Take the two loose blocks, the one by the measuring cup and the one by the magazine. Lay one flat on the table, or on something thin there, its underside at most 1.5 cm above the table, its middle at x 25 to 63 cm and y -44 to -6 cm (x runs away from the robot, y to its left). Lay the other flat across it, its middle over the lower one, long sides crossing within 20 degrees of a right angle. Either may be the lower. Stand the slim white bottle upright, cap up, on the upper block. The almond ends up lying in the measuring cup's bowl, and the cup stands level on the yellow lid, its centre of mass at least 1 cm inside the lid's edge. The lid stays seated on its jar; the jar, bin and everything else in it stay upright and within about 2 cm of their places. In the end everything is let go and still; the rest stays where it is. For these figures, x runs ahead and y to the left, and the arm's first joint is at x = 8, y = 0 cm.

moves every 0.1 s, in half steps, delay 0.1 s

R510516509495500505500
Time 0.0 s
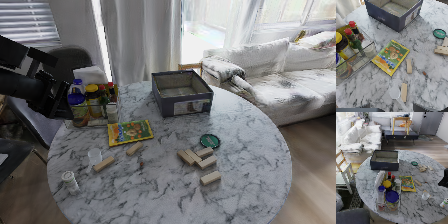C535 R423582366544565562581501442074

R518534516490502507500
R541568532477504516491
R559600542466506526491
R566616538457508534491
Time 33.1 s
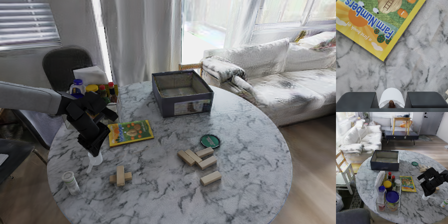C535 R431636373518595527580502440009

hold
hold
R500500500502500501514
R500500500500500500508
hold
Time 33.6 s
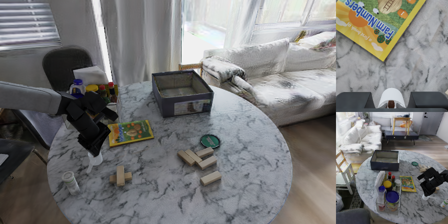C535 R431636373518595527580502440018

R501500498501500498495
hold
hold
hold
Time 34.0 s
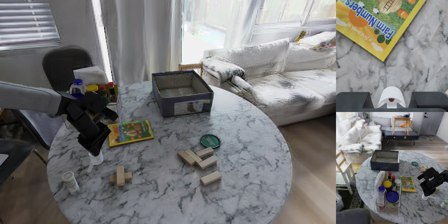C535 R431636373518595527580502440017

hold
R504478507505500497500
R509456513510500495500
R511418513513500489500
R513378512518502487500
R484382462516508488507
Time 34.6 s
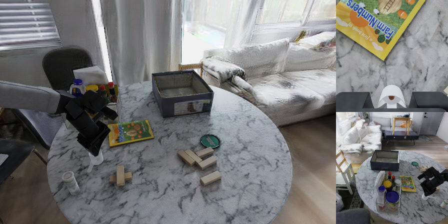C535 R431631372519594527580502440017

R453406410510516493507
R437450372505526495523
R438484366505534495518
R456496379509538490525
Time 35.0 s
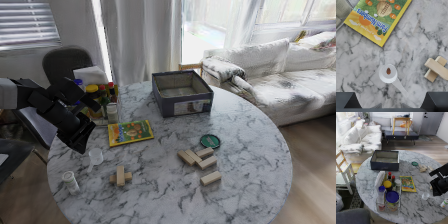C535 R423618357526591532574503433045

R467492391513538485514
R482494410510534488507
R490502420502530494500
R494510448496520499500
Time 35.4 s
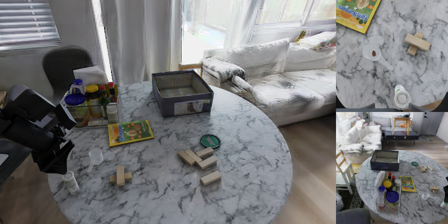C535 R419616343538587533562503422059

R492514469495512503500
R492510485497506503500
R493508488
R493508488
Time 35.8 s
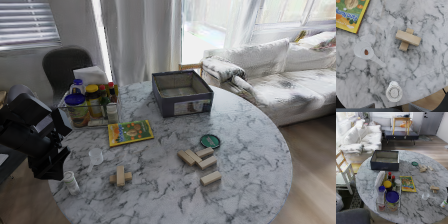C535 R419616339540587531558502418059

R493508488
R495508490
R496504493
R499500496
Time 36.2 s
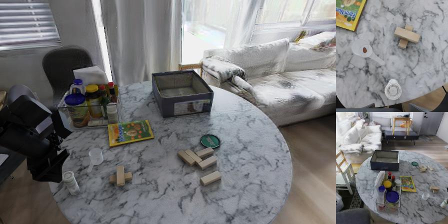C535 R418617338539587529557502418059

R501500498
hold
hold
R500522500495500503500
R501544498492500506500
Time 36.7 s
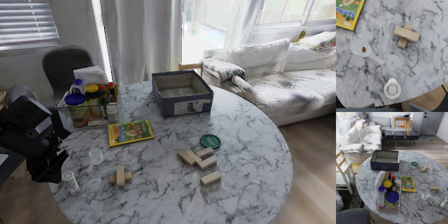C535 R418618338539588529557502418059

R509558505492500506500
R518562511494500507500
R527544520500500500500
R533530524505498495500
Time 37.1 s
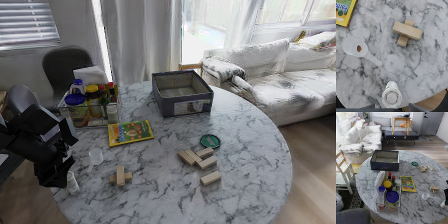C535 R421626339538588527556501417059

R520518518
R507514506
R499512504497496503500
R501510504
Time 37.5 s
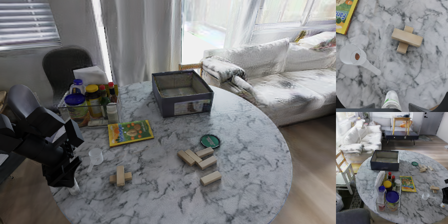C535 R424627341541587529555502416059

R501510504
R501508504
R501504504
R501502504
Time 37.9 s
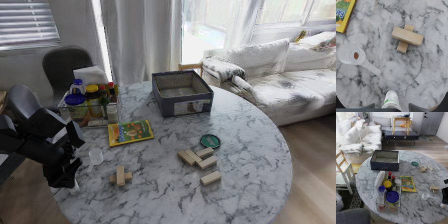C535 R424628341540587528555501417059

R501500504
R501498504
R501498504
R501498502
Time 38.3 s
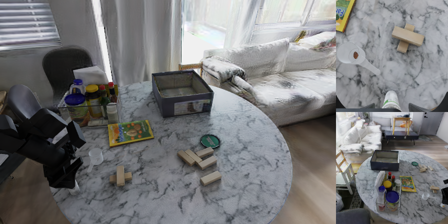C535 R424628341539588528556501417059

R501496502
R501496502
R501496502
R501496502
R501496502
R501496502500500500460
R501496502500500500460
R502496501501500498460
R502496501501500498470
